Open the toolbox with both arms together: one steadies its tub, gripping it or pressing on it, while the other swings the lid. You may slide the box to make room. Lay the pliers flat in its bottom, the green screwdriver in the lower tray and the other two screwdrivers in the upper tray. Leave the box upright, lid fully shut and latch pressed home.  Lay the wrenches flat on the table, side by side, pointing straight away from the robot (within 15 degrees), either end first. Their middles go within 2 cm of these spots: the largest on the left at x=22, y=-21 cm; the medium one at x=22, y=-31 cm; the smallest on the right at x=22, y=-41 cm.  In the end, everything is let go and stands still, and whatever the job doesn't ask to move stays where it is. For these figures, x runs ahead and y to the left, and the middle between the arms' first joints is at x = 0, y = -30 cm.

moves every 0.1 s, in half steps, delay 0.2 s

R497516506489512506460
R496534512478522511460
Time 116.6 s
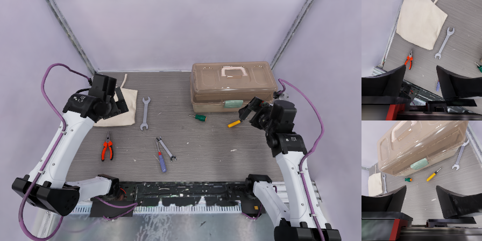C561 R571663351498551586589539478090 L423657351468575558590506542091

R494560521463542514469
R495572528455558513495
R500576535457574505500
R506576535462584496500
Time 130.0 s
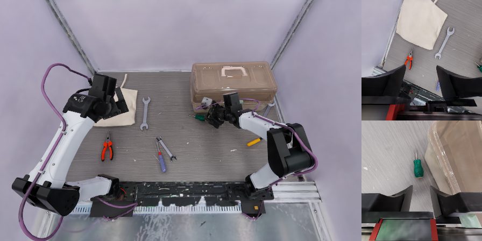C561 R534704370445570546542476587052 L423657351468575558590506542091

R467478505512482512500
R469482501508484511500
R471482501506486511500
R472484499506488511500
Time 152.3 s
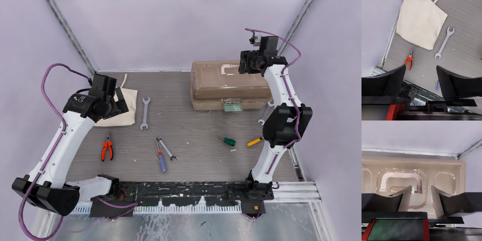C561 R578663418494563578600500508060 L423657351468575558590506542091

R505522495
R505522493496498501460
R504522490496498501460
R504522490494498501460
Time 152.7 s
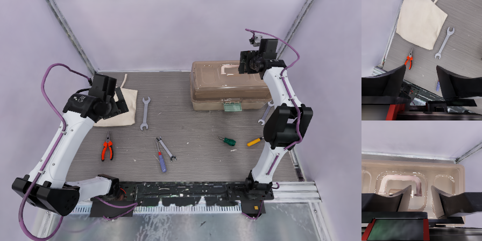C561 R578663419494559581600499508054 L423657351468575558590506542091

R510524489494500499478
R515514494496502497483
R515514494496502497485
R515514494496502497485
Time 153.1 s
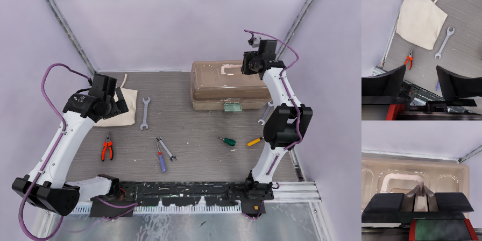C561 R577664419491559580599501511017 L423657351468575558590506542091

R515514494496502497485
R515514494
R515514494
R515514494
R515514494
R515512494
R513514494
R500512478 L531510497513498492460
R484512463 L564520494525496484460
R468510446 L607534489544494469471
R454512432490500498490 L629534493558488455500
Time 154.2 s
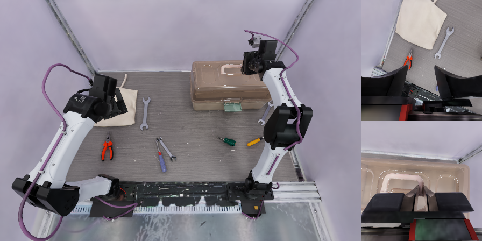C561 R577664419491558581599501511017 L425658350470575559591504541066

R442512420486500498490 L642532501567480440500
R426512417486496500490 L648526510569476426500
R417510415486492500490 L651522517565476415500
R406508416488488502490 L651518517560476406500
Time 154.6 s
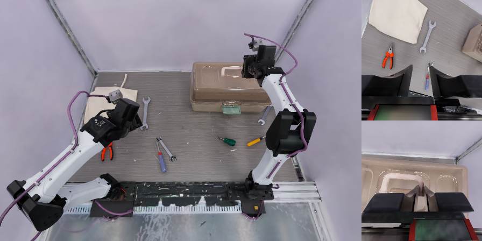C561 R576664413497556583600498505017 L446668344485566573592481535051

R400506417487484504490 L651510517553478399500
R396504418489482506490 L651502517548482394500
R394502418489482508490 L651502517540486391500
R394502418490482509490 L650502512533490388500
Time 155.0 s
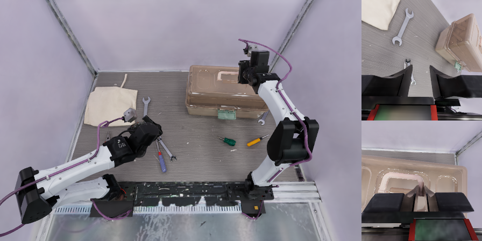C561 R570664405501557582600495503017 L469678342505551586577443530051

R398500420490482511490 L644492511527494387500
R403498423492484511490 L640482511522496388500
R419498440492484511490 L621472518518498402500
R436498455494486511490 L602466521514498415500
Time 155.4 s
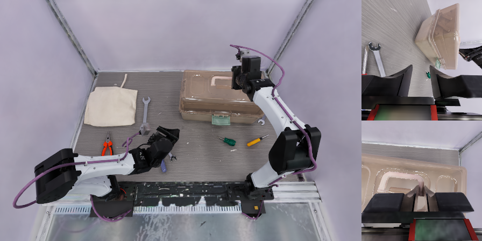C561 R562664397500558582600494504017 L491688341522537590547415524051

R447496467494486511490 L580466529510498437500
R454496472494486511490 L573466534510498451500
R454496474494486511490 L572468540508500463500
R454496474494486511490 L569476540506502473500
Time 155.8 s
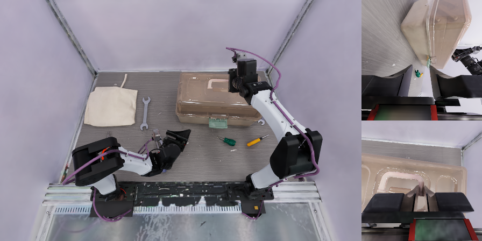C561 R558664393500558581600494505017 L505693343530527591521404521051

R454496474494486511490 L546480530505502481500
R454496474494486511490 L525480520505502485500
R454496472494486511490 L513478510504502488500
R456496474494486511490 L511478508504502490500
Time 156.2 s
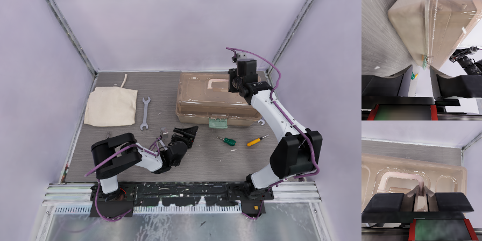C561 R558664393500558581600494505017 L513693347532522592512403519051

R456496474494486511490 L509482508501502492500
R457496477496486512490 L509484508501502492500
R457496477496486512490 L509484508501502492500
R457496477496486512490 L509484508501500492500
R457496477496486512490 L507484507503500492500
R459496479496486512490 L507484509503500492500
R461496479496486510490 L507484509503500492500
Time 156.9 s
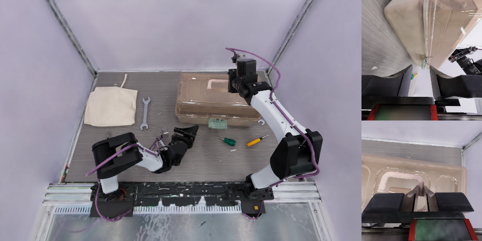C561 R558664393499559581600494505017 L514692347533521592511402519051

R464496484496488510490 L507484509501500492500
R466496486496488510490 L507486509501500494500
R466496486496488510490 L507486507501500494500
R466496486496488510490 L507486507501500494500
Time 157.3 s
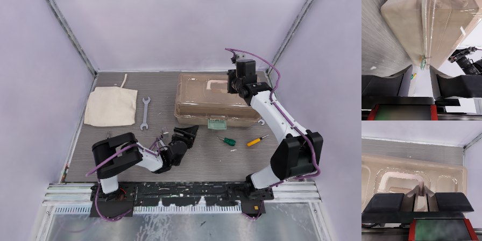C561 R557664392499559581600495506017 L514692348533521592510402518051

R468496487496488510490 L507486509501500494500
R466496486496488510490 L507486509501500494500
R468496487496488510490 L507486509501500494500
R469496489497488508490 L507486507501500494500
R471496491499488508490 L507486507501500494500
R471496491499488508490 L507488507
R471496491499488508490 L505490507
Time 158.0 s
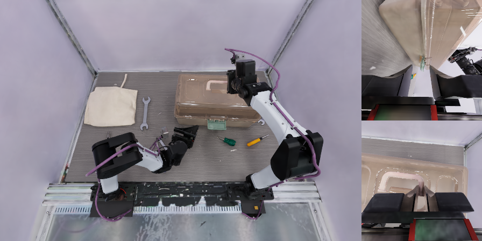C561 R556664391498560580600495506017 L514691348533521592510402518051

R471496491499488508490 L505490507
R471496491499488508490 L505490507
R473496492499490508490 L505490507
R475496494499490508490 L505492505
R479496494499490506490 L504494503
R480496497499492506490 L504496501
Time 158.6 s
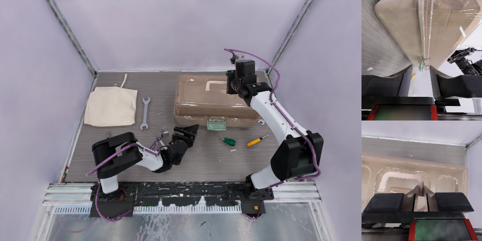C561 R555664390497560580600496507017 L514690348533520592508402518051

R482496499501492506490 L502498498
R484496499501492504490
R484496499501492504490
R484496499501492504490
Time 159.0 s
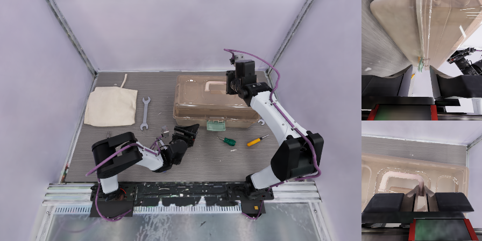C561 R555664390496560580600497508017 L515690349534520592508402518051

R491476507501494504490 L502498498502502498460
R498458514501494504490 L502498500502502498460
R502440523501494504490 L500498500500500500462
R510422536504496503490 L500502500500500502488
R515408555510500502490 L498504500500500502495
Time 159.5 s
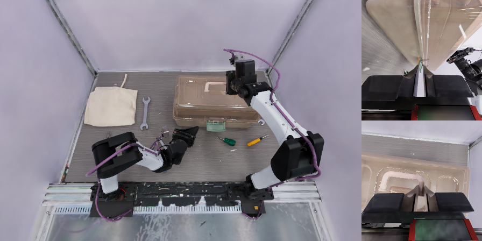C561 R554664389494563578599498510017 L515690349534519592507402518009

R523396571518502501490
R527388583524504500490 L506502511499502506500
R527380594530506501490 L514502525498504510500
R528372602535506500490 L522494536499506508500
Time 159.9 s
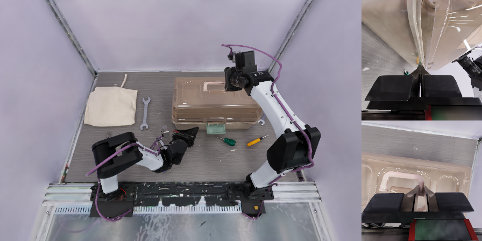C561 R552662389490571569599501514017 L515689349534519592507402518000

R529368608541506499490 L528494539498508510500
R529378594543508499490 L526504537498510512500
R531388580545508499490 L527508535498510514500
R534394566545510499490 L520516538498510514500
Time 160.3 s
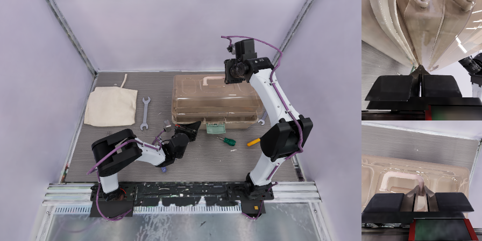C561 R551658395488575565599502515017 L518685355535517592503402517000

R534392566545510499490 L516520541498508514500
R534392566545510497490 L512522540498506514500
R534392566545510497490 L510522540498506514500
R534392564547510498490 L508520528500504512500
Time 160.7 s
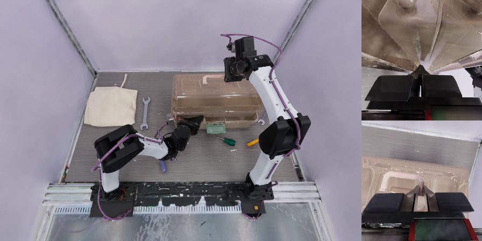C561 R551658396488575565599503515017 L521684362537518591504402517000

R532390562547510498490 L502518523500502512500
R527390557545508497490 L498510514496502510530
R523390556545506499490 L496502512491500507530
R523408546545506499490 L490532509489500508525
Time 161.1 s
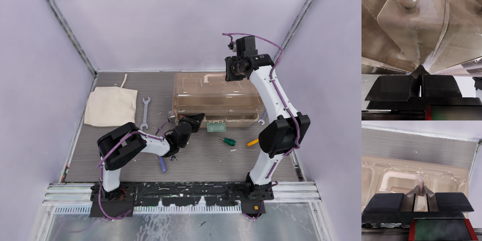C561 R553658398489575565599502514017 L522685365538519590506402518002

R519428532543506499490 L481572505488498514500
R517448521543504499490 L477584502490498514500
R517466509541504499490 L478596496490498514500
R516482501531504497490 L477604492489498518500
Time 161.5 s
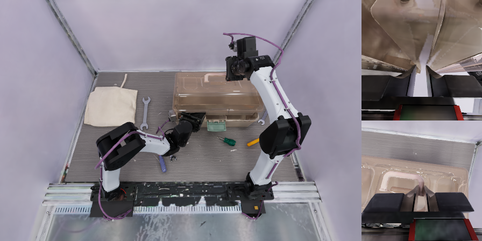C561 R553658398490572569599502513017 L524684365540519590504402518028

R515498492523504496490 L476612488486498522500
R515498494513504494490 L476614488484498526500
R517498495507504493490 L476616488481498529500
R517498497501504492524 L473616490481498531500
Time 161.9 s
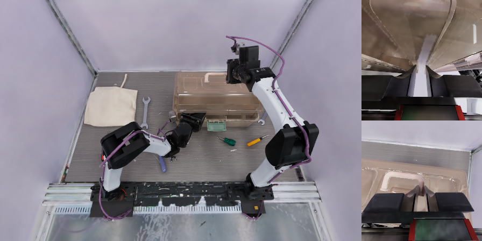C561 R553657398488561578599502513017 L524683365541513590498401515027

R517496497501504492524 L473616490480498533500
R515468484501504492522 L473618490480498535500
R531430485506512491500 L473618490478498535500
R532398465510522500520 L471618489478498535500
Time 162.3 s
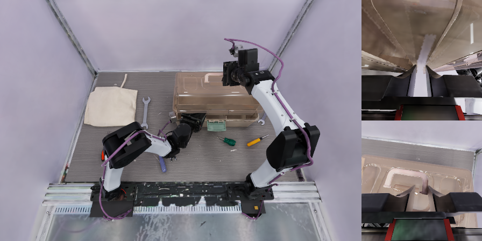C561 R551659396485562577599504516039 L524683365541511591496401514027

R530374452519532509520 L473618490478498535500
R526380441530548529515 L471618489478498535500
R536400441536566542500 L471618489478498535500
R545438447536576554500 L473618490480498535500
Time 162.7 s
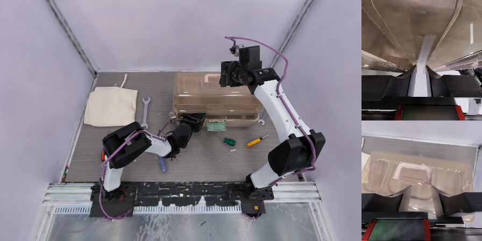C561 R548650387482563576598509516059 L524683365541511591496401514027

R545462463535582560500 L471618489478498535500
R542464479537582569500 L471618489478498535500
R538456488541582574500 L473618490478498535500
R538456490540580577500 L471618489478498535500
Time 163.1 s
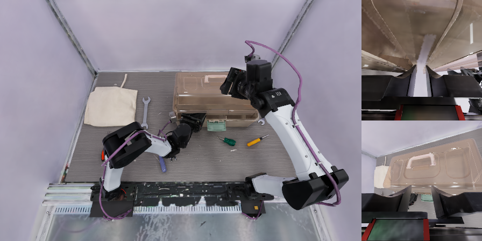C561 R546645370483553583594535496059 L525683365541511591495401514027

R536456492539580581500 L471618489478498535500
R533470495535576583500 L471618489478498535500
R531482497529574584500 L471618489478498535500
R530498501523572583500 L471618489478498535500
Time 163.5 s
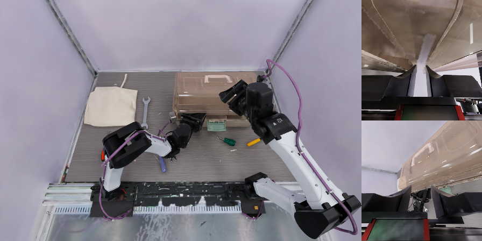C561 R543646360486542589571567479059 L525683365541511591495401514027

R528506503521570582500 L471618489478498537500
R527526506520566578500 L471618489478498535500
R527540510520564574500 L471618489478498535500
R529554523521558556500 L471618489478498537500
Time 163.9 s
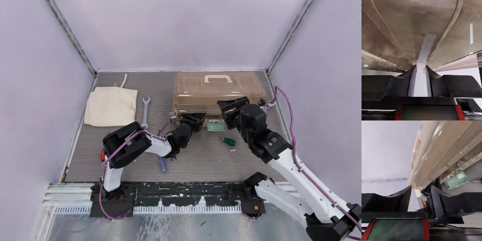C561 R538653352487538591536588468059 L525683365541511591495401514027

R529558535524554540500 L471618489478498537500
R533542544526548525500 L471618489478498535500
R537524549528544517500 L473618490480498535500
R539488549529538511500 L471618489478498537500
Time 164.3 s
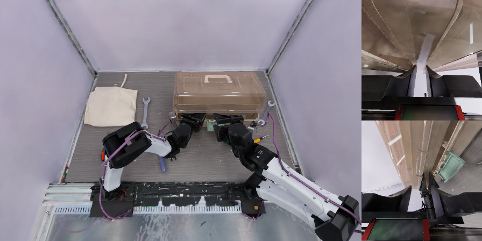C561 R535671347488538592510592463059 L525683365541511591495401514027

R541464545527536508500 L471618489478498537500
R544452542526534504500 L471618489478498537500
R546450538524534502500 L471618489480498535500
R547460534520532499500 L471616489480498535500
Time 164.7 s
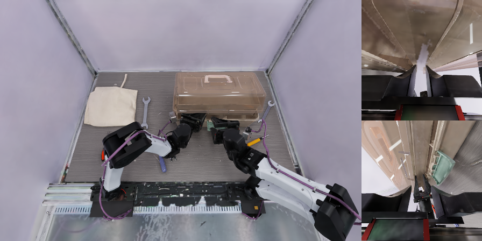C561 R534678349490536593504593464059 L525683365541511591495401514027

R547464532519532497500 L471618489478498537500
R547468532517532497500 L471618489478498537500
R547468532517532497500 L471618489478498537500
R547470532517532497500 L471618489478498537500
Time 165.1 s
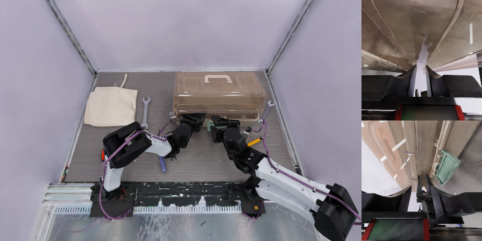C561 R534676350490534594502594466059 L525683365541511591495401514027

R547470532517530497500 L471618489478498537500
R548470530517530497500 L471618489478498537500
R548472530515530496500 L471616489480498537500
R548472530515530496500 L471616489480498535500
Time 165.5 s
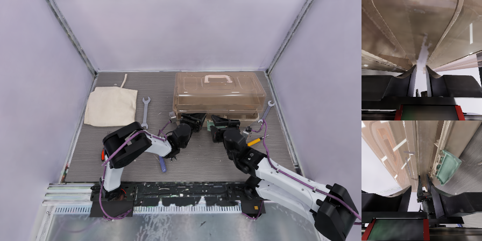C561 R534676350490533594502594467059 L525683365541511591495401514027

R548474530515530496500 L471616489478498537500
R548474530515530496500 L471618489478498537500
R548474530515530496500 L471618489478498537500
R548474530515530496500 L471618489480498537500
R548474530515530496500 L471616489480498537500
R544476527513528494500 L471618489478498537500
R543482523511526494500 L471618489478498537500
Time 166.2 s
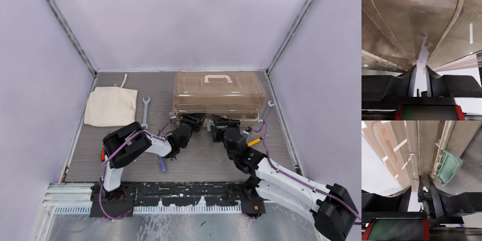C561 R534675350491532594501595468059 L525683365541511591495401514027

R536486518509522493500 L471618489478498537500
R530488515507518493500 L471618489478498537500
R528490513505518493500 L471618489478498537500
R529494511505516493500 L471618489478498537500
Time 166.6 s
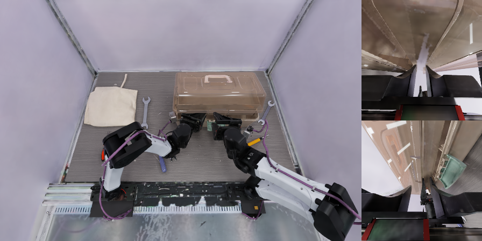C561 R536673352495529596499596471059 L525683365541511591495401514027

R529492511505516493500 L471618489478498537500
R527492510505516495500 L471616489480498535500
R527494510505516495500 L471616489480498535500
R527494510505516495500 L471618489478498537500
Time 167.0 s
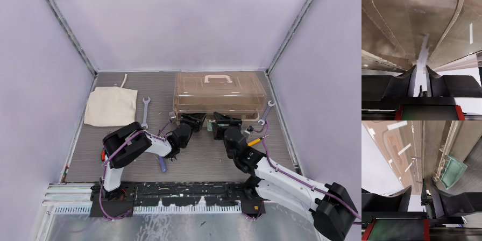C561 R536673352496529596499596471059 L525683365541511591495401514027

R541470533510524491505 L471618489478498537500
R554450555516532490505 L471618489478498537500
R552450567516530490500 L471618489478498537500
R536442567517522495500 L471618489478498537500
R521452558515514496500 L471616489478498537500
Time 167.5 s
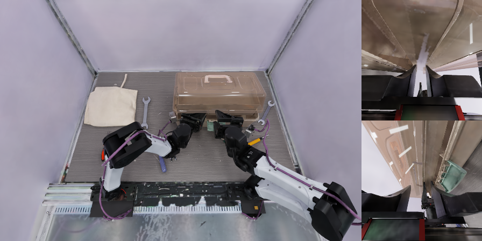C561 R539673355501528596499596472064 L525683365541511591495401514027

R514458553514508500500 L471618489480498537500
R510464552512506500500 L471616489480498535500
R508468552512506500500 L471616489480498535500
R507466542510506500500 L471614489480498535500
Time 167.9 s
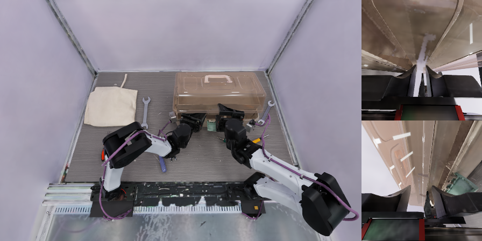C561 R541672363506526596500596474064 L525683365541511591495401514028

R509468532510506500500 L474614488480500537500
R513468522508508499472 L474610486480500535500
R513468518509508497472 L474610486480500535500
R513472518507508497480 L476610486480500535500
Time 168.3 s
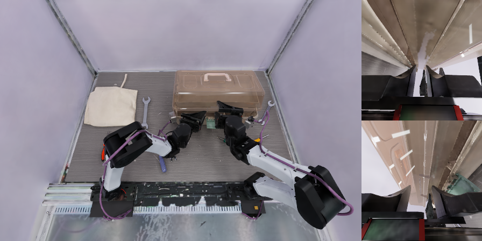C561 R541672366505525597499597475060 L524684365540511591495401514029

R515470519506510499500 L476608484480500535500
R516470517508510499500 L476610484480500537500
R516470517508510499500 L476610484480500535500
R516470517506510499500 L476610484480500537500
R516470517506510499500 L476610484480500537500
R515470519508510499463 L476608484480500535500
R515470519508510499463 L476610484480500535500
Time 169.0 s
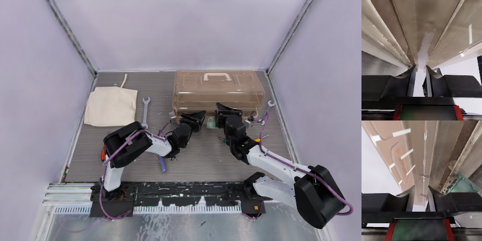C561 R540672366504525597500597475038 L524684365540511591495401515029

R515468519508510499476 L476608484480500535500
R515466519508512499476 L476610484480500537500
R515466519508512499476 L476608484480500537500
R517464517508512499490 L476608484480500535500
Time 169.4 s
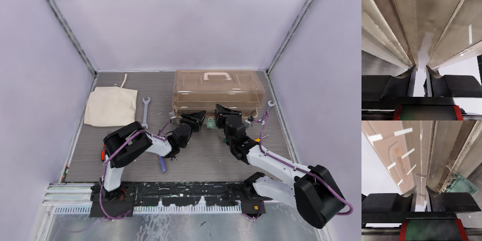C561 R540673366504526597501597474025 L524684365540511591495401515029

R520464515507512497490 L476608484480500535500
R520450515506510499490 L476608484480500535500
R522438516508512499490 L476608484480500537500
R520440515508510499490 L476608484480500537500
R522444516510512500490 L476606486482500536500
R520446513512512500490 L476604486482500536500
R520446513512512500490 L476604486482500536500
